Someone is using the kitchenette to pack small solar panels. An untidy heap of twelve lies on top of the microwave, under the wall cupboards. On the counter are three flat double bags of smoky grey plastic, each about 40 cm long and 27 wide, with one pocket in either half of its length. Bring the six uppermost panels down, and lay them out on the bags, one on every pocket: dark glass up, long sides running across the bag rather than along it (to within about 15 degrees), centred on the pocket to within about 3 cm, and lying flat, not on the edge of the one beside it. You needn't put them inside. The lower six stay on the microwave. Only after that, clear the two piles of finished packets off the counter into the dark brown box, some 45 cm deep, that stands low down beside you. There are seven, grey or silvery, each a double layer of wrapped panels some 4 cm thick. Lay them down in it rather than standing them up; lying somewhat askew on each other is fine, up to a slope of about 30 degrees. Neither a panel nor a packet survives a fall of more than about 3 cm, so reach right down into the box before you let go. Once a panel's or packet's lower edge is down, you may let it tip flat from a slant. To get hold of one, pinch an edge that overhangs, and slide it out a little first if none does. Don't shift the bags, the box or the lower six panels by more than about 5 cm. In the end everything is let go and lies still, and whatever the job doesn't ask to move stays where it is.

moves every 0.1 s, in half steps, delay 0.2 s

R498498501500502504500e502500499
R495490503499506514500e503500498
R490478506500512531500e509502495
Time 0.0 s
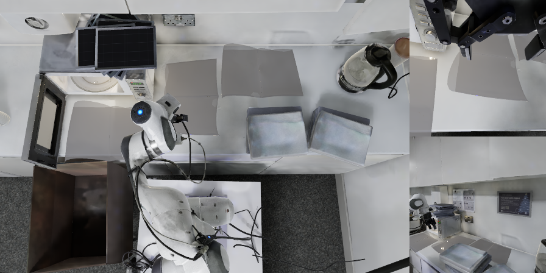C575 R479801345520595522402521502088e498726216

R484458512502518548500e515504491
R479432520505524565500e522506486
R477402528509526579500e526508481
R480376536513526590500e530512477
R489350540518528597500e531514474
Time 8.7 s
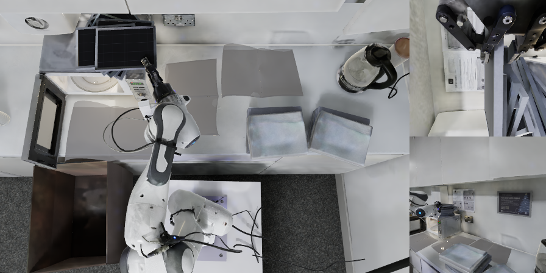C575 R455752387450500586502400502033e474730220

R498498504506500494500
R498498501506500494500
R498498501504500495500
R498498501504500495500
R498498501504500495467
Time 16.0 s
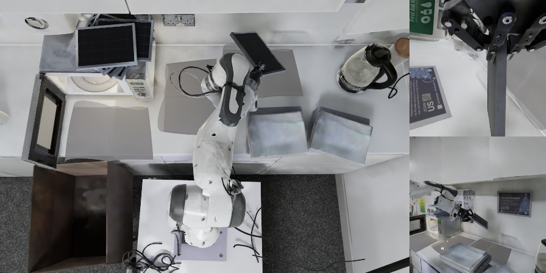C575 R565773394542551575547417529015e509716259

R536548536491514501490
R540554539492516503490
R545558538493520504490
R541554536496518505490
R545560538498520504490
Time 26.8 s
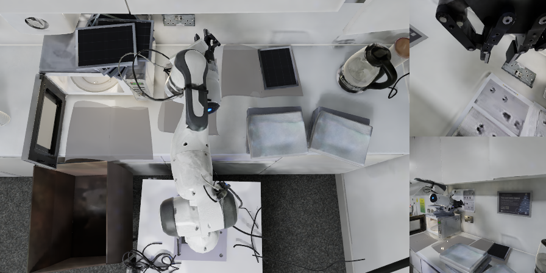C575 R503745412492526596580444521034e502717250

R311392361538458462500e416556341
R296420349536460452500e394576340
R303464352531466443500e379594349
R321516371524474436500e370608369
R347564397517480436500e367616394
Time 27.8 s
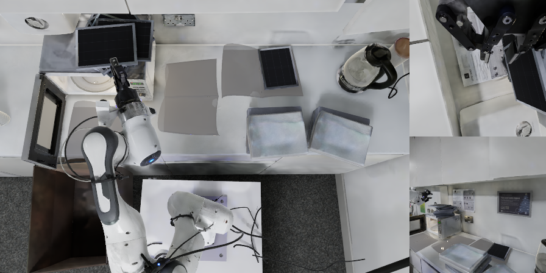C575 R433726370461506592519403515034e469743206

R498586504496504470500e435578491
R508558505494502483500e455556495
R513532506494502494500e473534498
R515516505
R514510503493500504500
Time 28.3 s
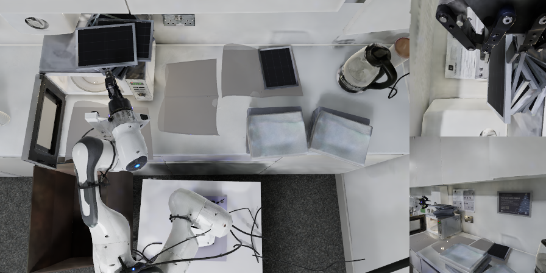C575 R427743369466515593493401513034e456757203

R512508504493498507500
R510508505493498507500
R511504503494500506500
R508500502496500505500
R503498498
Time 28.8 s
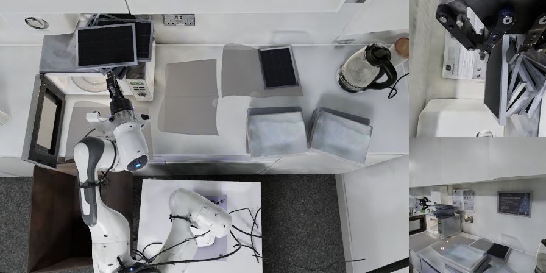C575 R428744370466516593492401515034e454759203

hold
hold
hold
hold
hold
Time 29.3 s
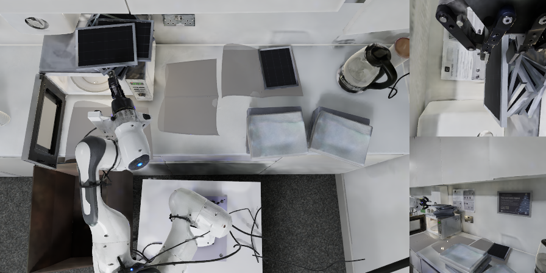C575 R429744370466517592494401516034e454760203

hold
R491524515512500504500
R482548532521500508500
R483550534523500507500
R483554553524504501500
R481548561526504500500
R482532551523504500500
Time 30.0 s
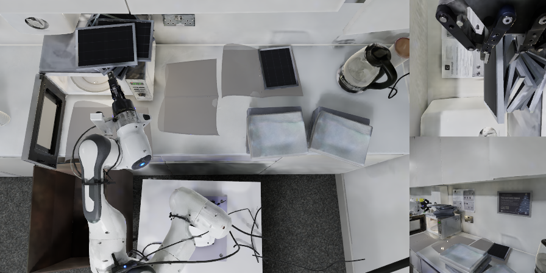C575 R427750373463509593500401510034e449765205

R479514553517504497500
R475498555512504497500
R471490556508502497500
R470490558
R474494553
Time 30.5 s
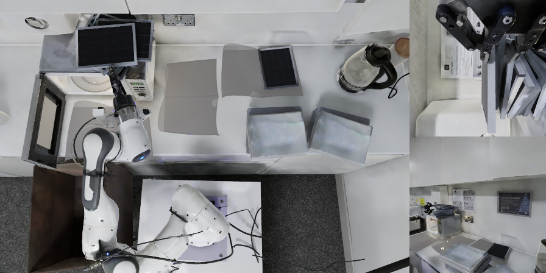C575 R424756382465502594500400502034e437778213

R477496547
R481498533
R485498521
R487498513
R487498510
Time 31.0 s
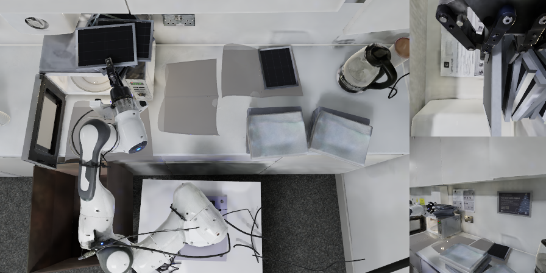C575 R422755389465501594498400501034e432779220

R489498509
R489498509
R494500509502500503467
R498500508501502502467
R501500506500502500470
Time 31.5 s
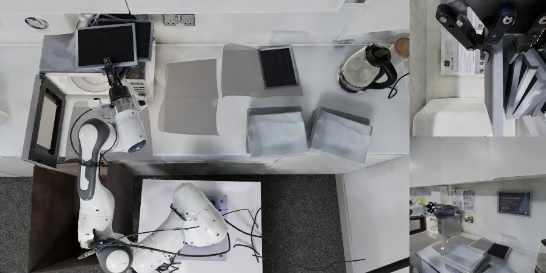C575 R420755389464500593500400500032e432779221

R502500503500502500480
R504506502497500499486
R504506502499500498486
R503506501499500498486
R503506501
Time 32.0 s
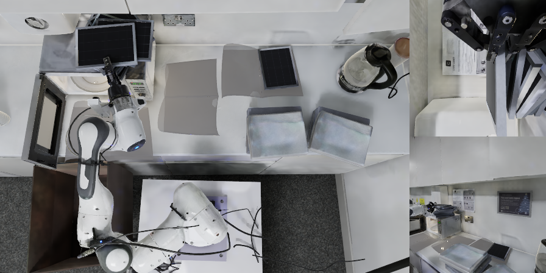C575 R420754390465499594500400499015e432778222

R503506501
R503506498
R503506498
R504494500
R504482500
R506462491
R508442483
R513428459
R513416433
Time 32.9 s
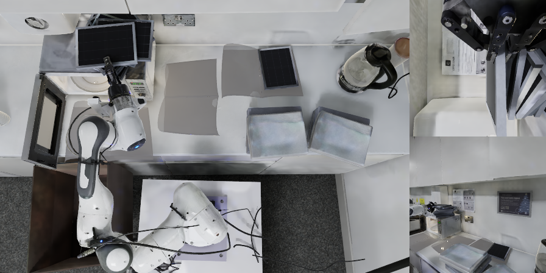C575 R420754390465500594498400500015e433776221

R511410411503500508490
R513414396501498509490
R510434417501498509490
R508452441501498509490
R508464467503498508490
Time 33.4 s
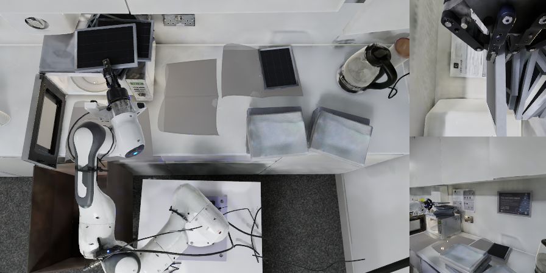C575 R423745382466501594496400500015e438770215

R509468480501500506490
R508466486503500505490
R504464483503500505490
R502466485503500505490
R498474485
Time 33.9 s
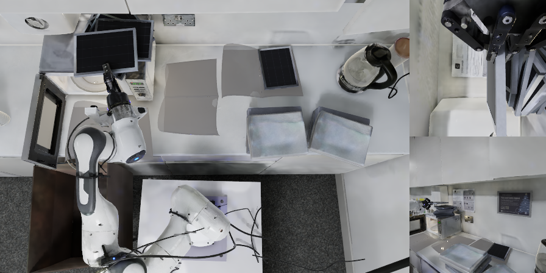C575 R424743378466502594498400501015e442767210

R493484488
R492492491
R495498496
hold
R501504502
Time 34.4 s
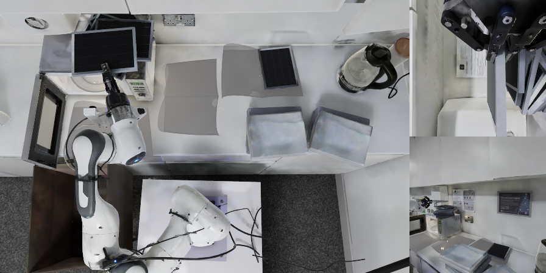C575 R424739376465500594500400500015e443768209

R502504503
R503506505
R503506505
R503506505
R500504504
R500504504
hold
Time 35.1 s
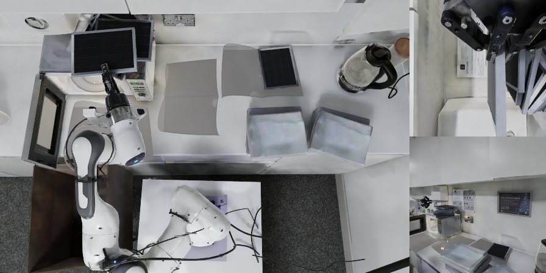C575 R424739376465500594500400500015e443769209

hold
hold
hold
hold
hold
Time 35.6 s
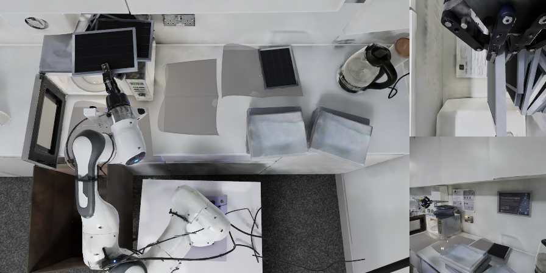C575 R424740376465500594500400500015e443768209

R492492495500496500490e505496497
R481482484499488498490e520478487
R463466467497476495490e546448476
R449448447495462491490e584410465
R438444430491448489490e626370460
R437456424487434487490e667334470
R441486431482424485490e699308495
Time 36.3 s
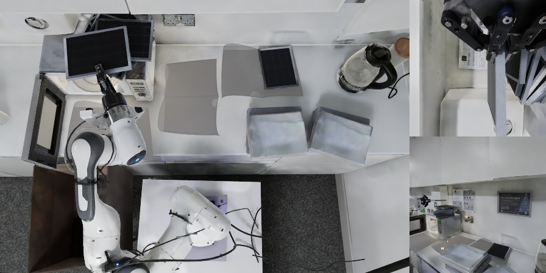C575 R418735372456503590496400501015e447765207

R446528444477416481490e719296534
R446578458475410478490e723300579
R437628463474404476490e712316623
R429672461474402474490e689340661
R423708451474402474490e656368688
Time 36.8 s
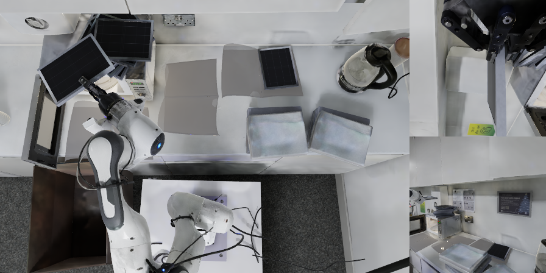C575 R409731357423518561482402505015e475741206

R421728433474402474490e617398701
R425734417476406477490e578426699
R436724403477414479490e545450684
R448698400481426484490e519470657
R459660408484440486490e502484626
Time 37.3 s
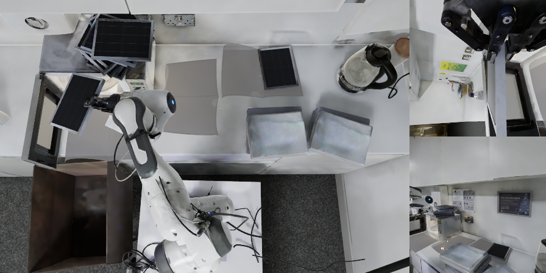C575 R402767347408540506461408505015e500720231

R468610426490454492490e495492588
R474560446493470497490e495496553
R475526459498480501490
R476508468499484503490
R476504468499486503490
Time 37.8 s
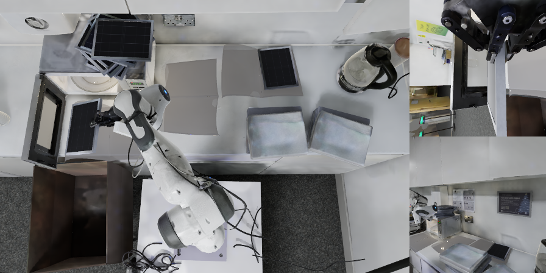C575 R399792337414547479452412502015e502716250

R477506470499486503490
R477508470499486503490
R480510475498490501490
R486510485498494501490
R492508495
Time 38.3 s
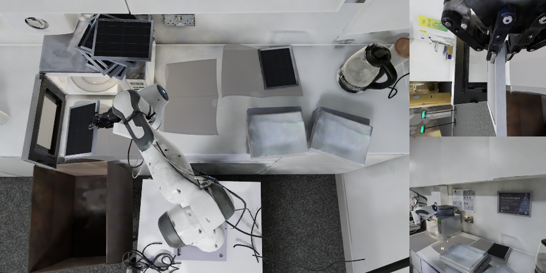C575 R398791334415546475453412500015e502716251

R497502502
R500498504
R499496503
hold
hold
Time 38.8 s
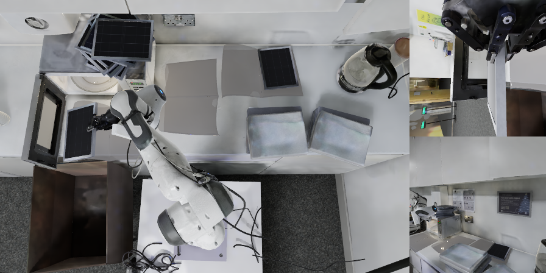C575 R396793333415545473453412499015e501716253

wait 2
R492526510
R483552522
R477566528502502499490
R469580541503506501490
R462586549503508501490
R462578545503508501490
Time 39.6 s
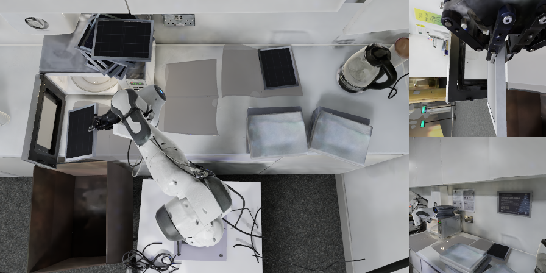C575 R395798335415546473453412499015e500716257

R461580547503506501490
R461582547503506501490
R464576544503506501490
R466584540503506501490
R468590536503506501490
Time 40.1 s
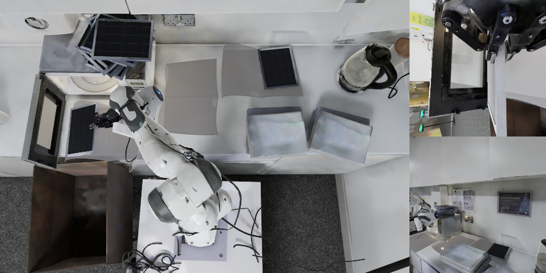C575 R391812342414545475453411500015e494718269

R472582531502506499490
R479568523503506498490
R483552515
R486534508
R489522505
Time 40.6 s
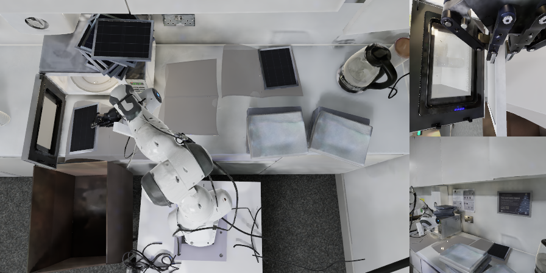C575 R387827346414545476454411500015e488722280

R492514503
R493508504
R495506503
R494504501
R494506501502504499519
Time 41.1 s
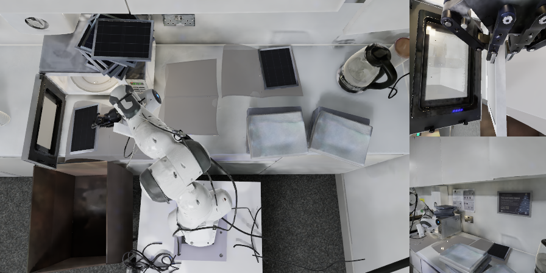C575 R387829347414545476454411500015e487723283

R496508500502504499519
R496510500502504499518
R497512499502504499509
R502532496502502496518
R507552496502502496517
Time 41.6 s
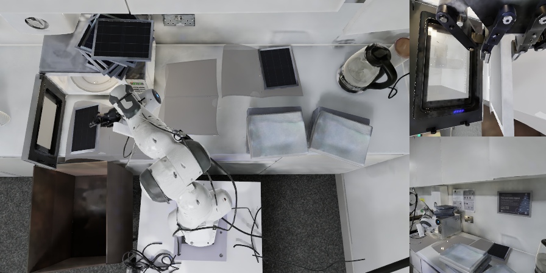C575 R386829347413544477455411500033e487724283

R511576495502502496514
R518594496501502497505
R533578496
R549556496
R559530497
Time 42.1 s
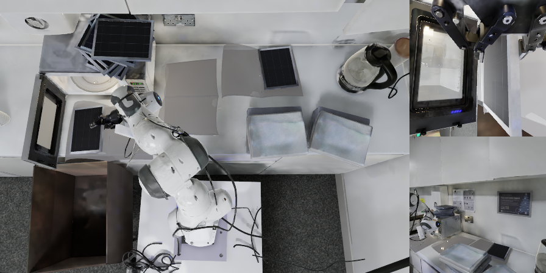C575 R387836347413544477455411499050e485725286

R567512494
R567484487
R567462482
R561432477
R557412474
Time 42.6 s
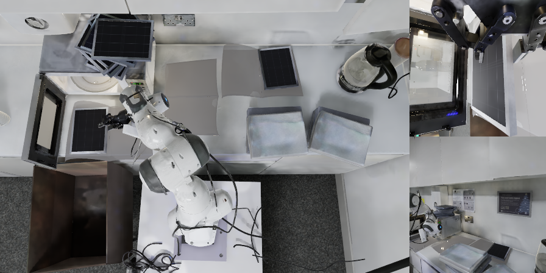C575 R394840350413544478455411500050e486726288

R567412449497500492483
R580422425495500491483
R594434404495500491486
R601440398495500491500
R605442395495502491500
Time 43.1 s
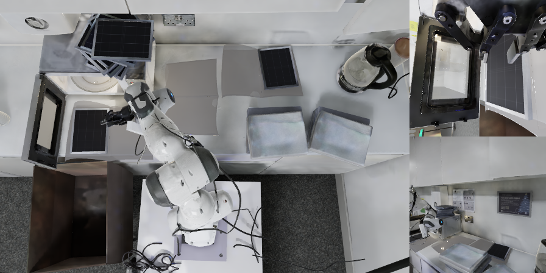C575 R401824348412543478456410498035e493720276

R602442395495502491500
R600442396496502493500
R599442397496502493500
R577466419496504493500
R555488440495504491500
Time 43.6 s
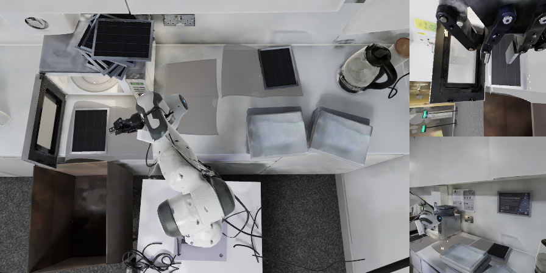C575 R415810334413543477456410498033e502716254

R536510459495502491500
R526522470495502491500
R522526479493500493500
R522526482493500493500
R518520487496502493500
